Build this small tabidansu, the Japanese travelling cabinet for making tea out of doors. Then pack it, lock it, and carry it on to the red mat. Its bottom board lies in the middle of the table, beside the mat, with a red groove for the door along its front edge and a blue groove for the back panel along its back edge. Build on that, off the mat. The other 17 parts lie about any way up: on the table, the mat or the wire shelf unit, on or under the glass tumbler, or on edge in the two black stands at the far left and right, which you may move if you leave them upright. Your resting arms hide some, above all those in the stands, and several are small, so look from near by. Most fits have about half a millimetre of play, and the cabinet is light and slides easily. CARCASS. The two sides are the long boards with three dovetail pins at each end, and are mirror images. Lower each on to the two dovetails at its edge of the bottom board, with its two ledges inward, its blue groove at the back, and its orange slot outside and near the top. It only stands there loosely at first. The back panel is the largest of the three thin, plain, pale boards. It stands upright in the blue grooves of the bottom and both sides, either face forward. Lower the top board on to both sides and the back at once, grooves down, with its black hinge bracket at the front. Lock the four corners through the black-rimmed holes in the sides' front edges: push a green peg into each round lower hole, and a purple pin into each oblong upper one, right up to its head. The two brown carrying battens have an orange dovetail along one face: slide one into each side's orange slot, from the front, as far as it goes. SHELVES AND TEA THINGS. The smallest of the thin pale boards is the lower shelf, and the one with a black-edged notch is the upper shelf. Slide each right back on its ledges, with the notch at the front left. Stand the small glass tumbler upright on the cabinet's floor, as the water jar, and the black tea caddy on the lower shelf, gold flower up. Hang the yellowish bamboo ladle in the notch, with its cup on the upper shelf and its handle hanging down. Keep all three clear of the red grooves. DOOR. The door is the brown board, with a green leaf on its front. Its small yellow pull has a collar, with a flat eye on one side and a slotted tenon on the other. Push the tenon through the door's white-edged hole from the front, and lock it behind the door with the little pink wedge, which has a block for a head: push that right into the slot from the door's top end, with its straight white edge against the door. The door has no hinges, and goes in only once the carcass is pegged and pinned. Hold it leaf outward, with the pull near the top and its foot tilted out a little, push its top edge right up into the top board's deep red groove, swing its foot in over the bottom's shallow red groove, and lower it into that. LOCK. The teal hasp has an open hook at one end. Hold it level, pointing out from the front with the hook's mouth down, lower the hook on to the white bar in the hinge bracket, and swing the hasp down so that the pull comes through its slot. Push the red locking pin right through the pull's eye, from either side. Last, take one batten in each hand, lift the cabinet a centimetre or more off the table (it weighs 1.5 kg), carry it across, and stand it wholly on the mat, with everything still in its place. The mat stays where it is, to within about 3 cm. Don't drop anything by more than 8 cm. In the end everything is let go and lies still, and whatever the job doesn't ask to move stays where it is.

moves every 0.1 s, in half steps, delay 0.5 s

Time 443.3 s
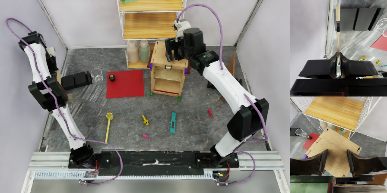C560 R528666411466546582592500538070 L379699393488599510596509528006

R501524493490498496500
R501524493490498496500
R500524494491498498500
R501524493491498498500
R501524493490498496500 L500502500
R501524493490498496500 L503502497501498499494
R501524493490498496500 L512502492506498497494
R501524493491498498500 L521498486507496495494
R501524493490498496500 L533486479517494494494
R501524493490498496500 L540470480527494494494
R501524493490498496500 L554468473532490491494
R501524493490498496500 L560468479536488490494
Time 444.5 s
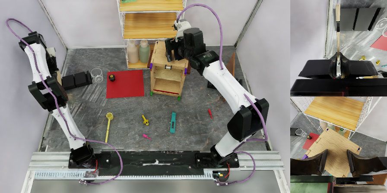C560 R528666411466546582592500538070 L379702392489599509596508528006

R501524493490498496500 L570476480539488487494
R501524493490498496500 L578480482540486482494
R501524493491498498500 L559484497533490487494
R501524493490498496500 L564482501535488486494
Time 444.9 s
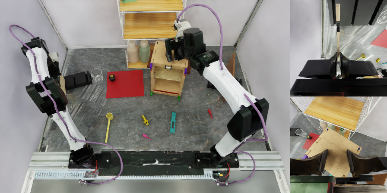C560 R528666411466546582592500538070 L385702385493599511596503529006

R501524493490498496500 L572484504536490484494
R501524493490498496500 L576492496532492483494
R501524493490498496500 L586482497533492481494
R501524493490498496500 L587478503537490483494
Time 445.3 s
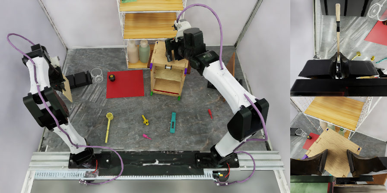C560 R528666411466546582592500538070 L394700377498597524594493534006

R501524493491498498500 L591484501536488481494
R500524494491498498500 L596484498536488478494
R501524493490498496500 L596480504537488477494
R501524493490498496500 L598480505537488477494
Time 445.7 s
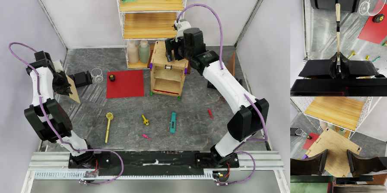C560 R528666411466546582592500538070 L404700374502594535592484536006

R501524493490498496500 L571482511530490482494
R501524493491498498500 L571480514529488480494
R501524493491498498500 L574482513530488479494
R501524493490498496500 L587486506531488477494
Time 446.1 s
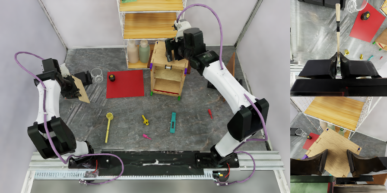C560 R528666411466546582592500538070 L417700369507588548589473537006

R500524494490498496500 L595480502533488479494
R501524493490498496500 L589474506536482478494
R501524493490498496500 L573476512533480481494
R501524493490498496500 L570478512532478480494
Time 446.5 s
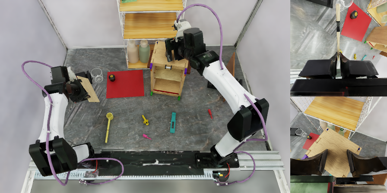C560 R528666411466546582592500538070 L428699367512581558585462536006

R501524493490498496500 L570476515533476479494
R501524493490498496500 L550478519528478484494
R501524493490498496500 L552474517529478483494
R501524493491498498500 L552470520530474482494
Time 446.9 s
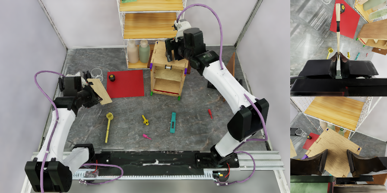C560 R528666411466546582592500538070 L444698363519572567582450529006

R500524494490498496500 L564474515533474479494
R501524493490498496500 L578472509536478476494
R501524493490498496500 L576468515537472474494
R501524493491498498500 L576462518538468473494
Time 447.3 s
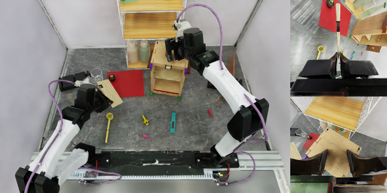C560 R528666411466546582592500538070 L455698361521564574578443527006

R501524493490498496500 L577460519540468471494
R501524493490498496500 L576460520540466468494
R501524493490498496500 L549464523533468473494
R501524493490498496500 L551462522531470472494
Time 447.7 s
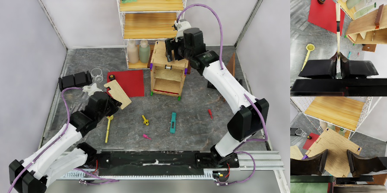C560 R528666411466546582592500538070 L468699357524555580574436521006

R501524493490498496500 L558454520534472469494
R501524493490498496500 L546464518528476475494
R501524493490498496500 L556468510527480473494
R501524493490498496500 L554464512528478472494
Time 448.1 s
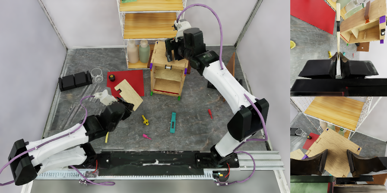C560 R528666411466546582592500538070 L482699356524543587569430516006

R501524493490498496500 L563466511528478472494
R501524493490498496500 L573466506528480472494
R501524493490498496500 L568456511528480469494
R501524493491498498500 L570444515528480466494
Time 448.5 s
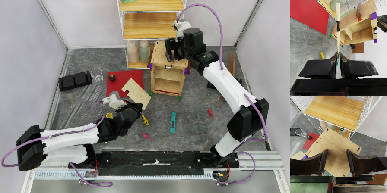C560 R528666411466546582592500538070 L491697356522532592563424512006

R501524493490498496500 L567440515528482466494
R501524493490498496500 L566442514525484469494
R501524493490498496500 L563448511524486473494
R501524493490498496500 L561452507523486475494
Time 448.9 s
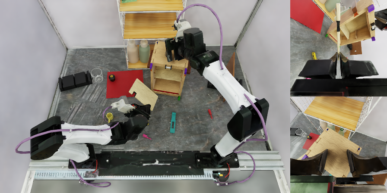C560 R528666411466546582592500538070 L501700356518523596560421507006

R501524493490498496500 L558456507522488476494
R501524493490498496500 L553460505517488478494
R501524493490498496500 L537462504515490481494
R501524493490498496500 L531464504513492482494
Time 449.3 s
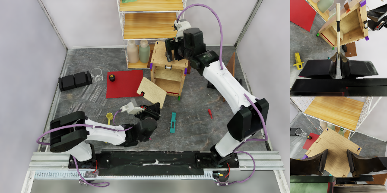C560 R528666411466546582592500538070 L511698358516512598553415502006

R501524493490498496500 L526470504511494485494
R501524493490498496500 L526476504508494488494
R501524493490498496500 L523480502507496490494
R500524494491498498500 L521482503507496490494
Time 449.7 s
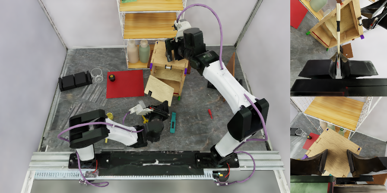C560 R528666411466546582592500538070 L520696359513503599548412496006

R501524493491498498500 L520486505505496491494
R501524493490498496500 L519488506504498493494
R501524493490498496500 L516488506503498494494
R501524493490498496500 L512488505503498494494
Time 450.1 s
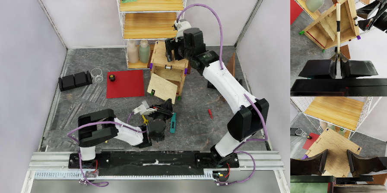C560 R528666411466546582592500538070 L523693361511498599544411494006

R501524493490498496500 L511492502
R501524493491498498500 L509494502
R501524493490498496500 L507494501
R501524493490498496500 L507494501
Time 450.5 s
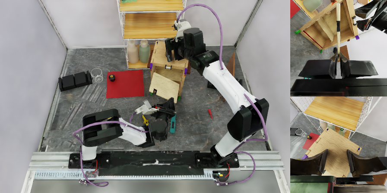C560 R528666411466546582592500538070 L525693361510497599543410492006

R501524493490498496500 L507494501
R501524493491498498500 L506494500
R500524494491498498500 L503496500
R501524493490498496500
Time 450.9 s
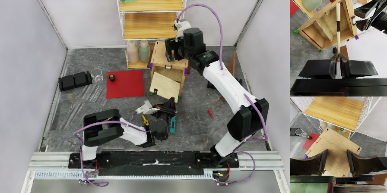C560 R528666411466546582592500538070 L526693361510496599542410492006

R501524493490498496500
R501524493490498496500
R501524493490498496500
R501524493490498496500
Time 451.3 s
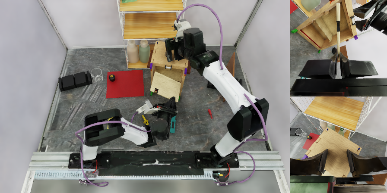C560 R528666411466546582592500538070 L527692362510495599541409492006

R501524493490498496500
R501524493490498496500
R500524494491498498500
R501524493490498496500
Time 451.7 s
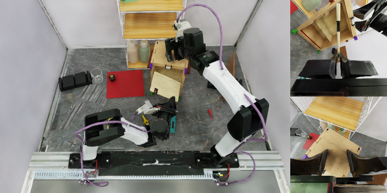C560 R528666411466546582592500538070 L526691362509495599540409492006

R501524493490498496500
R501524493490498496500 L500498503
R501524493490498496500 L500496508
R501524493490498496500 L501494514
R501524493490498496500 L502492518
R501524493490498496500 L503494524
R501524493490498496500 L504496525
R501524493490498496500 L507498525
R501524493490498496500 L510502522
R501524493490498496500 L511502521500504500494
R501524493490498496500 L511504521499504499494
R501524493490498496500 L511504521498504493494
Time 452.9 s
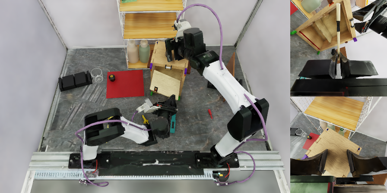C560 R528666411466546582592500538070 L526690364507495600540409493006

R501524493490498496500 L509500519497504489494
R501524493490498496500 L511500521495504485494
R501524493490498496500 L511500521495504482494
R501524493490498496500 L509502517496506486494
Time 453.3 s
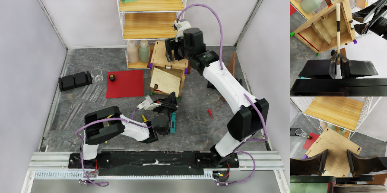C560 R528666411466546582592500538070 L527690367507495600541409493006

R501524493490498496500 L508504518495506487494
R501524493490498496500 L508504518497506489494
R501524493490498496500 L509504517495504490494
R501524493490498496500 L509502517497504489494
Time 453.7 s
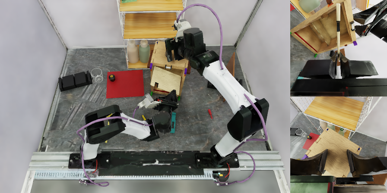C560 R528666411466546582592500538070 L528689370506496600535406494006

R501524493490498496500 L509502517495504490494
R501524493490498496500 L506504514498504493494
R500524494490498496500 L503506511498504496494
R501524493490498496500 L505506507
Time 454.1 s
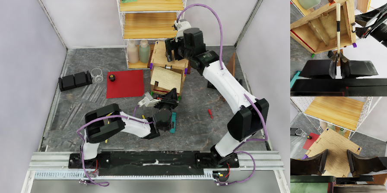C560 R528666411466546582592500538070 L528688372506496600529405495006

R501524493490498496500 L503504506
R501524493490498496500 L503502506
R501524493491498498500 L503502506
R501524493490498496500 L502502504
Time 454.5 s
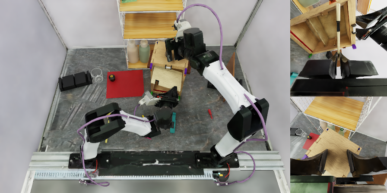C560 R528666411466546582592500538070 L529688373506497600526404495006

R500524494490498496500
R501524493490498496500
R501524493490498496500
R501524493490498496500
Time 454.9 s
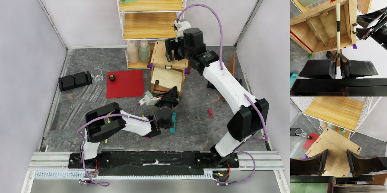C560 R528666411466546582592500538070 L529688374507497600525403495006

R501524493490498496500
R501524493490498496500
R501524493490498496500 L500502506
R501524493490498496500 L502502510
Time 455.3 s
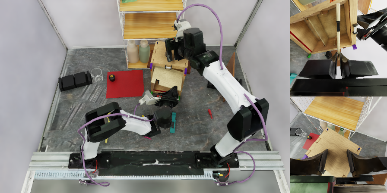C560 R528666411466546582592500538070 L529688374508497600524403495006

R501524493490498496500 L504502522
R501524493490498496500 L506500529
R501524493490498496500 L509498535
R501524493490498496500 L509498535
R501524493490498496500 L510498533
R501524493490498496500 L511498532
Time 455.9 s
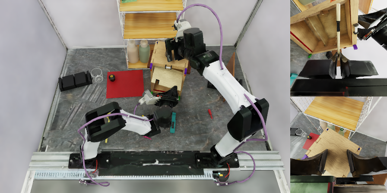C560 R528666411466546582592500538070 L529689375508498600525403495006

R501524493491498498500 L510500531500500494494
R501524493490498496500 L509500529498500493494
R500524494490498496500 L508502526499500489494
R500524494490498496500 L508502526499500486494
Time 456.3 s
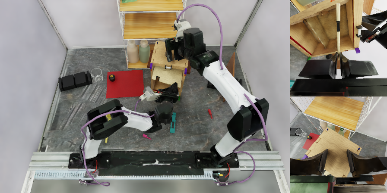C560 R528666411466546582592500538070 L530690381508498600526403496006

R501524493490498496500 L508504524498500482494
R501524493490498496500 L508502524498500479494
R501524493490498496500 L505504521498500479494
R501524493490498496500 L507504520496500478494
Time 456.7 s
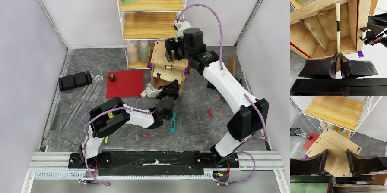C560 R528666411466546582592500538070 L531691386508498600524403497006

R501524493490498496500 L505506518496500478494
R501524493490498496500 L506506517495500476494
R500524494491498498500 L505506515498500479494
R501524493490498496500 L505506515498500482494
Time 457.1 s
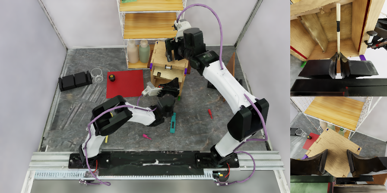C560 R528666411466546582592500538070 L533692389507499600516401498006

R501524493490498496500 L505504515498500487494
R500524494490498496500 L506504517498500493494
R500524494490498496500 L506502517
R500524494490498496500 L506502517
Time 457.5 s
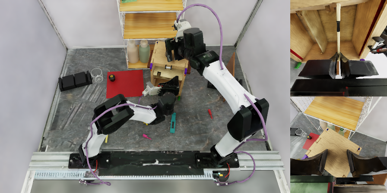C560 R528666411466546582592500538070 L533693392507500600505400500006

R500524494491498498500 L505502515
R501524493490498496500 L505502515
R500524494491498498500 L505502513
R500524494491498498500 L503502511
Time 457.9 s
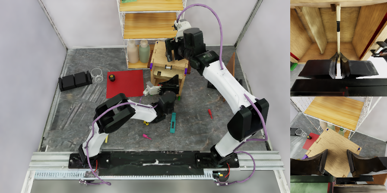C560 R528666411466546582592500538070 L534694394507501600500400501006

R500524494490498496500 L503502508
R500524494490498496500 L503502508
R500524494491498498500 L503502508
R500524494491498498500 L503502508
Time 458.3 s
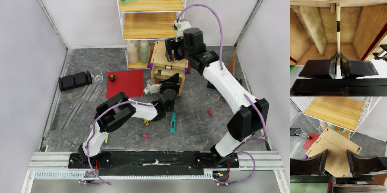C560 R529666411466546582592500538070 L534694396507501600500400501006

R500524494490498496500 L503502508
R500524494490498496500 L503502508
R498524493491498498500 L503502508
R498524493491498498500 L503502508
R498524493491498498500 L502502507
R498524493491498498500 L502502507
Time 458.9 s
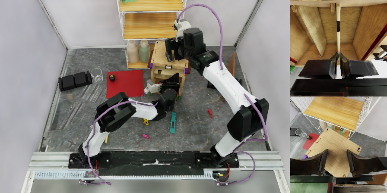C560 R529666411467546582593500538070 L534694397507501600500400501006

R498524493490498496500 L502502507
R498524493490498496500 L503502506
R498524493491498498500 L502502507
R498524493491498498500 L503502506
R498524493491498498500 L502502507
R498524493490498496500 L503502506
R498524493490498496500 L503502506
R498524493491498498500 L502502507
R498524493491498498500 L502502507
R498524493491498498500 L503502506
R498524493490498496500 L503502506500502500530
R498524493491498498500 L503502506500502500530
R500524494491498498500 L500502506500502500526
R500524494491498498500
R500524494490498496500 L498500493
R500524494490498496500 L498500493
R500524494491498498500 L498500493
R500524494491498498500 L497500492
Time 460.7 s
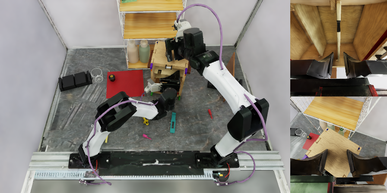C560 R529666411467546582593500538070 L535694398508501600500400501035

R500524494491498498500 L497498492
R500524494490498496500 L492498488497498500500
R500524494491498498500 L494498483
R500524494491498498500 L492496474493498499500
R500524494491498498500 L490488464492498500500
R500524494490498496500 L488480454489498501500
R500524494490498496500 L485474448487496499500
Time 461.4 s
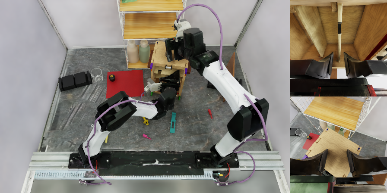C560 R529666411467546582593500538070 L534694398508501600500400501035

R500524494491498498500 L484476461491496498500
R500524494491498498500 L483484465490494499500
R500524494491498498500 L480492471490494502500
R500524494490498496500 L480494471490494502500
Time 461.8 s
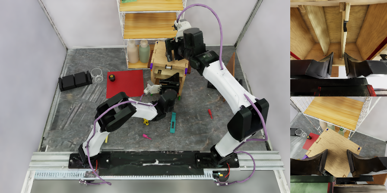C560 R529666411467546582593500538070 L534697395509506599502400506035

R500524494491498498500 L482488473493496502500
R500524494491498498500 L483486474494496500500
R500524494491498498500 L483486474494494500500
R500524494491498498500 L483486474494494500500
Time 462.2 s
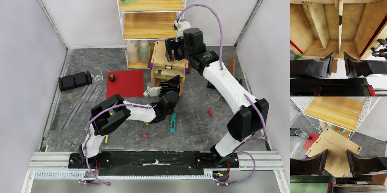C560 R529666411467546582593500538070 L534695390509511599501401511035

R500524494491498498500 L485486478497494500500
R500524494490498496500 L484484482
R500524494490498496500 L481484485499494501500
R500524494491498498500 L481484488
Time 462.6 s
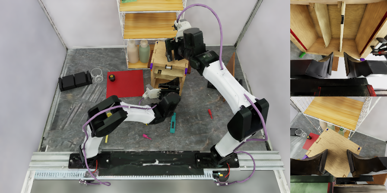C560 R529666411467546582593500538070 L533695387509515598501401514035

R500524494491498498500 L484482488
R500524494490498496500 L487482491
R500524494490498496500 L485482492
R500524494491498498500 L487482494
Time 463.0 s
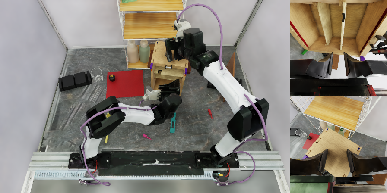C560 R529666411467546582593500538070 L533696385509517598502401517035

R500524494491498498500 L487482494
R500524494491498498500 L488482495
R500524494490498496500 L491488495
R500524494491498498500 L494496497
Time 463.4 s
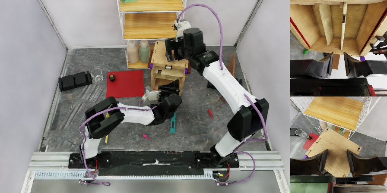C560 R529666411467546582593500538070 L533695384509518598502402518035

R500524494491498498500 L497504500
R500524494490498496500 L500506500
R500524494490498496500 L501504501
R500524494491498498500 L503504500
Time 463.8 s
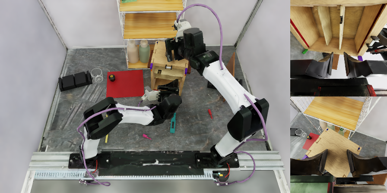C560 R529666411467546582593500538070 L531693383507516598501401516035

R500524494491498498500
R500524494490498496500
R500524494490498496500 L503504500
R500524494491498498500
